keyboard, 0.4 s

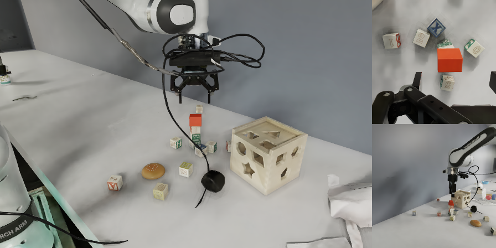R 20 298 732, 1 100 2, -100 1 8, 87. Camera 467, -1 46 89, 100 3 0

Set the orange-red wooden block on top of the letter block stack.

> r4 x1
